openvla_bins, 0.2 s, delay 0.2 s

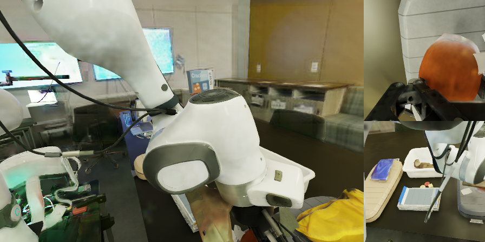R 171 262 368, 37 87 33, -21 -27 94, 63. Camera 546, -7 -95 -29

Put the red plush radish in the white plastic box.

128 128 128 128 128 128 70
